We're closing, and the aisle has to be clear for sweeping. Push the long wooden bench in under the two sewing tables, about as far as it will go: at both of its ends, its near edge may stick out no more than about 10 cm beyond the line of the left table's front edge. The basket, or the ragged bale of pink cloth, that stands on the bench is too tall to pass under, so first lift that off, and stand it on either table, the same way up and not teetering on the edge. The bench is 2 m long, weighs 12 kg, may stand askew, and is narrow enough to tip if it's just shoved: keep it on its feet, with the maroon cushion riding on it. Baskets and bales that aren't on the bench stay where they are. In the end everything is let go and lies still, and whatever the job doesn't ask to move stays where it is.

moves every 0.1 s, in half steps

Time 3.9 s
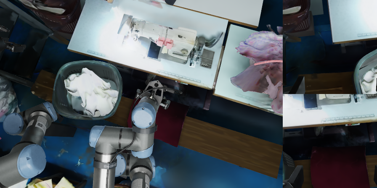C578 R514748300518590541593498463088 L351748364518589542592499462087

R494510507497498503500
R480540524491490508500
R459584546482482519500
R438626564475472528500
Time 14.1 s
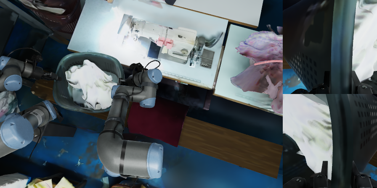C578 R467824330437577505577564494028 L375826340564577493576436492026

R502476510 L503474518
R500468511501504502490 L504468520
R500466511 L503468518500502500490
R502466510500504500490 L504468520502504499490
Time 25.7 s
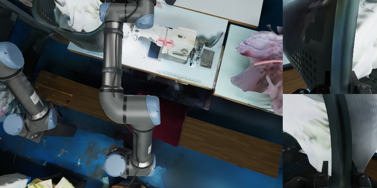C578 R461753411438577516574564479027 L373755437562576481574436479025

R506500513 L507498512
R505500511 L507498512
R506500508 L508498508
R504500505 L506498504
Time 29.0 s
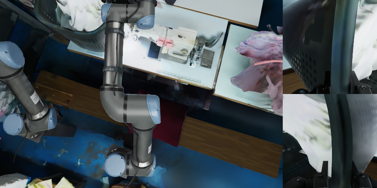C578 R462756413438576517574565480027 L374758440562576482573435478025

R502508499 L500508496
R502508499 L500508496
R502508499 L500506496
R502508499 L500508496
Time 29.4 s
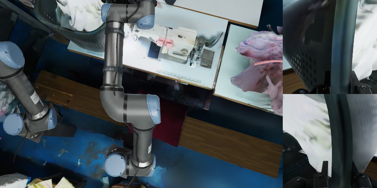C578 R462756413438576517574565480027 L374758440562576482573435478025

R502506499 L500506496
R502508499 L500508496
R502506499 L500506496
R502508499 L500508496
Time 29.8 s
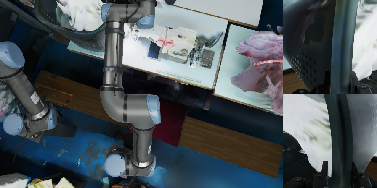C578 R462756413438576517574565480027 L374758440562576482573435478025

R500506500 L500506496
R502508499 L500508496
R502506499 L501508497
R502508499 L501508497
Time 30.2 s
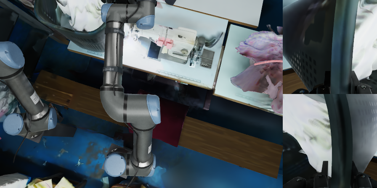C578 R462756413438576517574565480027 L374758440562576482573435478025

R500506500 L501506497
R502508499 L500508496
R502508499 L500508496
R502508499 L500508496
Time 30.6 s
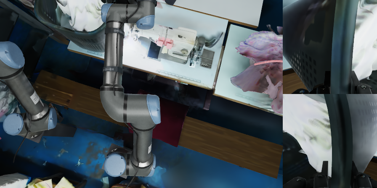C578 R462756413438576517574565480027 L374758440562576482573435478025

R500506500 L500506496
R502508499 L500508496
R500506500 L500506496
R502508499 L500508496
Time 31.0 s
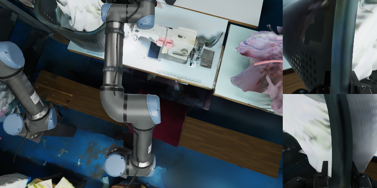C578 R462756413438576517574565480027 L374758440562576482573435478025

R500506500 L500506496
R502508499 L500508496
R500506500 L501508497
R502508499 L501508497
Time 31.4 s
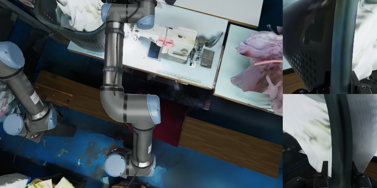C578 R462756413438576517574565480027 L374758440562576482573435478025

R500506500 L501506497
R502508499 L500508496
R500506500 L500506496
R500506500 L500508496
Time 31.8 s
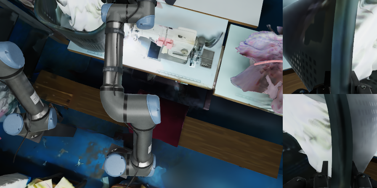C578 R462756413438576517574565480027 L374758440562576482573435478025

R500506500 L500506496
R502508499499500498538 L500508496498500501540
R500506500499500498538 L500506496498500501540
R500500500500500500538 L500500500500500500540
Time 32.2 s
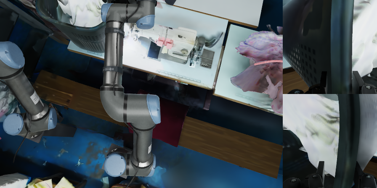C578 R462757413438576517574565480044 L375759439562576481573435479040

R500500500500500500528 L500500500500500500531
R500492500501500502515 L500500500500500500518
R502496499 L499508498498500501506
hold
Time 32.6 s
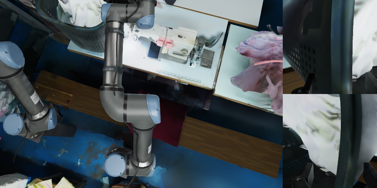C578 R461756413437576517573565480065 L375760439562576481573435479065

R504500500
R504500500
hold
hold
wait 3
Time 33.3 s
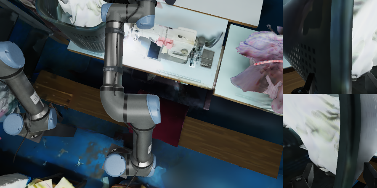C578 R462756413437576517573565480065 L374759439562576481573435479065

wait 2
R508492499 L492492501
R515482495 L485482505
R522474495 L478474505
R519474494 L477474508
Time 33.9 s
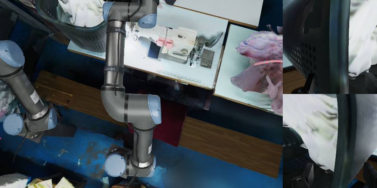C578 R464753413437576517573565480065 L372756440562576481573435479065

R519474494 L476476506
R515480495 L481482506
R515480495 L482482503
R515480495 L481480506
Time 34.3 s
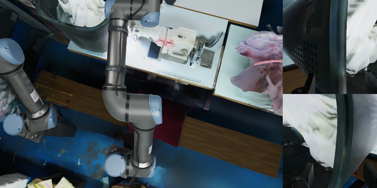C578 R467750412437576517573565480065 L370753441562576481573435479065

R519474494 L476474506
R520474496 L476474506
R520474496 L476476506
R515480495 L481482506
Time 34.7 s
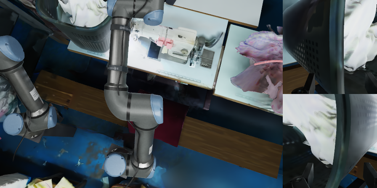C578 R471745411437576517573565480065 L366748442562576481573435479065

R509490496 L488490503
L496498500
hold
hold
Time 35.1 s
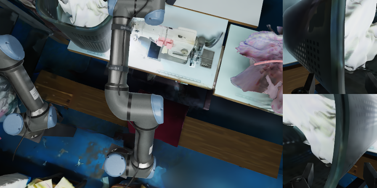C578 R472744411437576517573565480065 L365747442562576481573435479065

L497498499
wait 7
R500498500500500500460 L500500500500500500460
R500498500500500500460 L500500500500500500460
R500498500500500500460 L500500500500500500460
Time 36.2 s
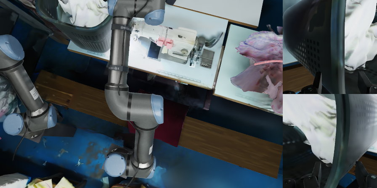C578 R472744411437576517573565480038 L364747442562576481573435479040

R500502500500500500460 L500500500500500500460
R500502500500500500470 L500500500500500500467
R500500500500500500479 L500500500500500500476
R500498500500500500495 L500500500500500500492
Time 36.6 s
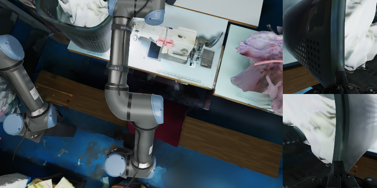C578 R472744411437576517573565480000 L364747442562576481573435479000

hold
hold
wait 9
R509502500503500497500
R538512497509498492500
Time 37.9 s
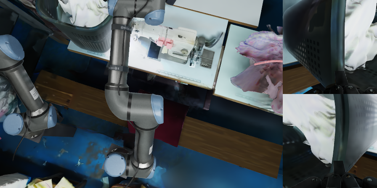C578 R473745411438577518574564481000 L364747442562576481573435479000

R581522491520494485500
R627530480530490478500
R660540468535488470500
R686550450538486462500
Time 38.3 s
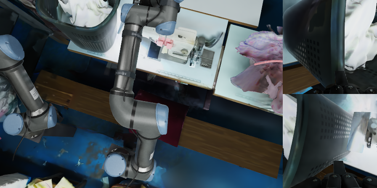C578 R492750408446580526582557494000 L364747442562576481573435479000

R703556430539486455500
R711562409538484451500
R709564388533484446500
R700562372528482444500
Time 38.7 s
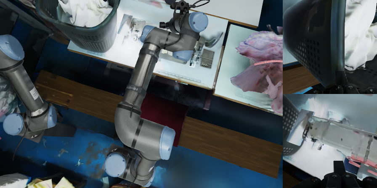C578 R533764390471586543596526514000 L364747442562576481573435479000

R683558360524484444500
R662552356518486446500
R634546361512488451500
R605538376506490458500
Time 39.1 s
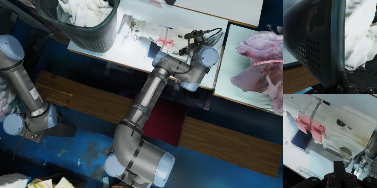C578 R559773368492586550597495523000 L364747442562576481573435479000

R577526401504492468500
R545514437502496480500
R519504472502498490500
R504498494
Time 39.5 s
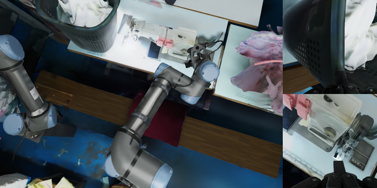C578 R570778354503586551594480527000 L364747442562576481573435479000

R502496499
R500494500
R500494500
R500494500
R500496500
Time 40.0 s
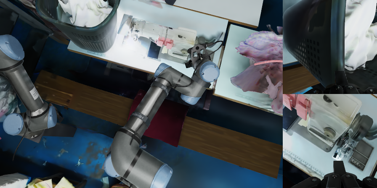C578 R570777354504586551594480527000 L364747442562576481573435479000

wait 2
R514514496498502501500
R553554481497506499500
R611616454495514498500
R662682415490520498500
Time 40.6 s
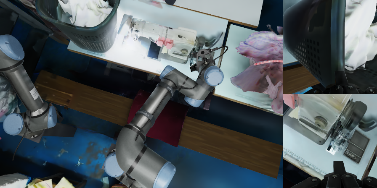C578 R582789349507587549595480522000 L364747442562576481573435479000

R695738368487526499500
R631670400491518500500
R632692362491520500500
R633732309489524500500
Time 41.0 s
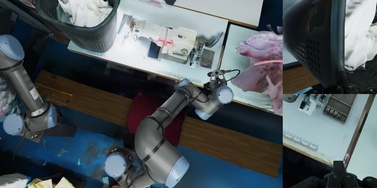C578 R604817333513589544597480513000 L364747442562576481573435479000

R618710325489522500500
R587714299490524502500
R564738255488526503500
R554716276489524505500
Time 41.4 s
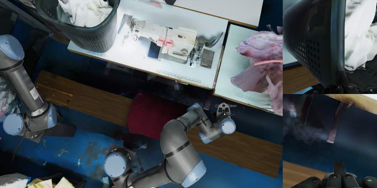C578 R627867286519592534598482496000 L364747442562576481573435479000

R514702276489522505500
R482706257491524504500
R477684281491520504500
R451658306493520505500
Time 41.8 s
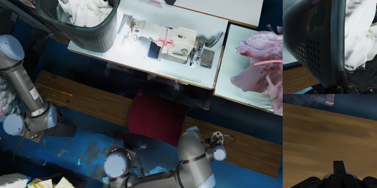C578 R625899248521594526597483484000 L364747442562576481573435479000

R429648315493518505500
R433632335493518505500
R432600373495512504500
R437578401495512504500
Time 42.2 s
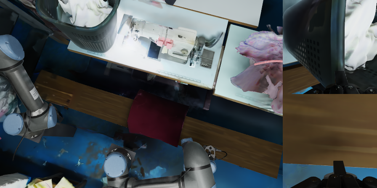C578 R614921221521596521596485475000 L364747442562576481573435479000

R435580400497510503500
R468536457
R489512490
R496502500
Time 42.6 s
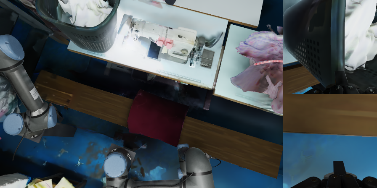C578 R608928212520596519595486472000 L364747442562576481573435479000

R496502502
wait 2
L498502501
L491508500
L480520500498498501500
L467534499497496503500
L458544499495496504500
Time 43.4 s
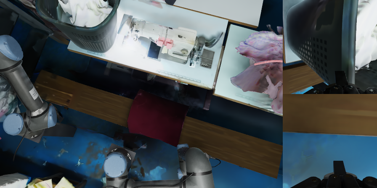C578 R608928212520596519595486472000 L361751442562577481574436481000

L447556494495496504500
L441566490495494504500
L434578483493494505500
L431586476494492507500
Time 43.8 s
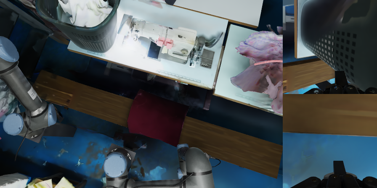C578 R608928212520596519595486472000 L350764440560578481577437486000

L427594466492492508500
L426602454492492508500
L425610443490492507500
L428618429490492507500
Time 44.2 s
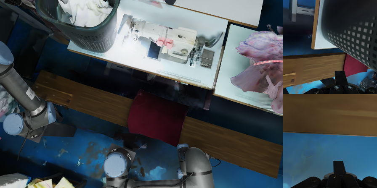C578 R608928212520596519595486472000 L336783432558579479580440493000

L433620416490490507500
L438622402490490507500
L447624392490490507500
L455624380490492507500
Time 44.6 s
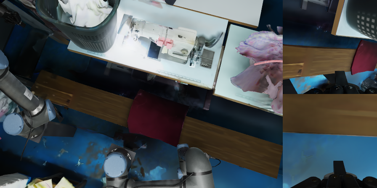C578 R608928212520596519595486472000 L326805414556580478582443502000

L466622371488492507500
L475618362487492506500
L488614357489490505500
L499608352489492505500
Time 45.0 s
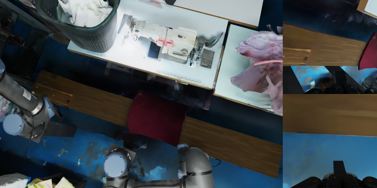C578 R608928212520596519595486472000 L322826389554580475584447511000

L509600350489492505500
L517592353489494505500
L527582355491492504500
L534574361491494504500
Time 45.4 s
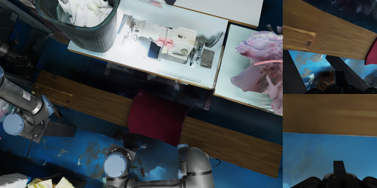C578 R608928212520596519595486472000 L324841365553580472585450517000

L540564370491494504500
L540558380490494502500
L542548390492494501500
L539540405494496501500
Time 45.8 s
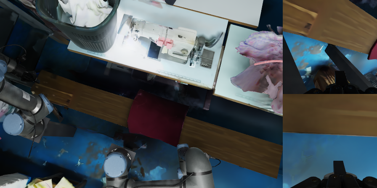C578 R608928212520596519595486472000 L333853341553579470585452524000

L537532419496496502500
L531524436496498502500
L523518453
L514510472
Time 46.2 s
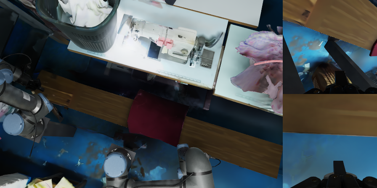C578 R608928212520596519595486472000 L338857330553579469585453526000

L505504487
L502500495
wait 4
L501502502498500501500
L504508505497502503500
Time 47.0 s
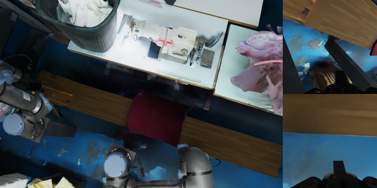C578 R608928212520596519595486472000 L339857329553579469585454526000

L508518509497504508500
L513526516497508512500
L518536521498510516500
L525542526498514520500
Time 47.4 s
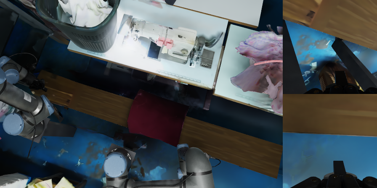C578 R608928212520596519595486472000 L341861331546582465589460523000

L535552531499516522500
L546558535500518526500
L559564536503518527500
L572568534508518529500
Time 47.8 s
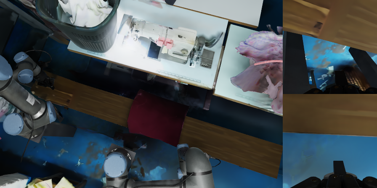C578 R608928212520596519595486472000 L348871337529588462596474513000

L586574533510518528500
L601578526515518529500
L614580516518518527500
L627582502523516523500
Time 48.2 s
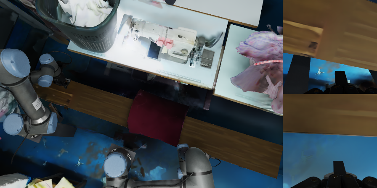C578 R608928212520596519595486472000 L368886342506595469600493499000

L636584487526516519500
L644584470528516514500
L647582452529516511500
L645578433529514507500
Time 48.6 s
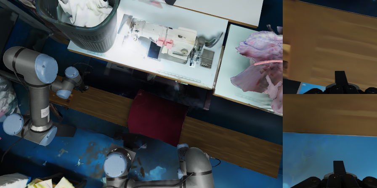C578 R608928212520596519595486472000 L394901336496599486599503489000

L639576414529514501500
L632572397529514496500
L618568384526512491500
L604562372525510487500
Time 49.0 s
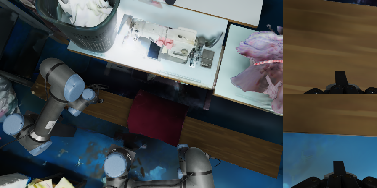C578 R608928212520596519595486472000 L417914318498600505598503482000

L586558367521510484500
L570552365517510484500
L553546370514510483500
L538538377511508484500
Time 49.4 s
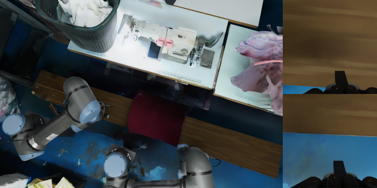C578 R608928212520596519595486472000 L429922294509598515597495476000

L526532389508506483500
L517528403505506487500
L508522423503504488500
L504516444503504492500
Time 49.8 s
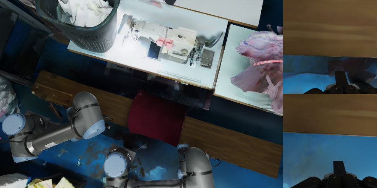C578 R608928212520596519595486472000 L432927278518597518595488473000

L502510464502502495500
L502506484
L500504496
hold
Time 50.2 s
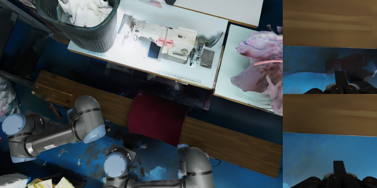C578 R608928212520596519595486472000 L432928275519596519595486472000

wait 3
R500512500 L500512500
R501524502 L501524502
R502534504 L502534504
R502532506 L502534504
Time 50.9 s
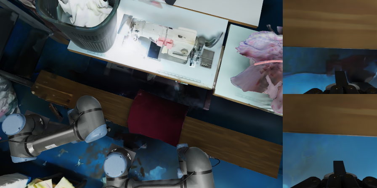C578 R608932212520596519595486472000 L432932275519596519595486472000

R502532506 L502532504
R503520503 L501522502
R504518509 L502518506
R507516517 L502518510
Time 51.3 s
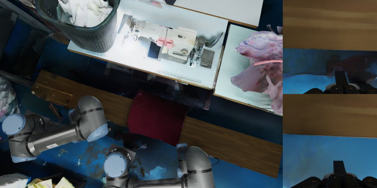C578 R608935213520596519595486472000 L433935276519596519595486472000

R508524523 L505524515
R508524523 L505524515
R505516515 L504516509
R506508513 L502510510
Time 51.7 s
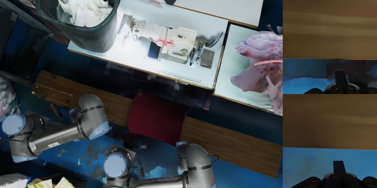C578 R609940217520596519595486472000 L433939278520596519595486472000

R506504513 L503506512
R506504513 L503504512
R502502510 L503502507
R503500507 L502500506
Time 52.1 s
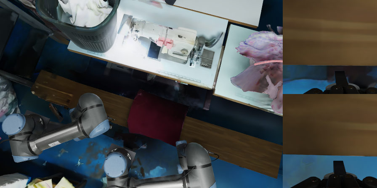C578 R610940219520596519595486472000 L434940280519596519595486472000

R503500507 L503500507
R503500507 L503500507
R502498506 L503498507
R502498506 L502496506
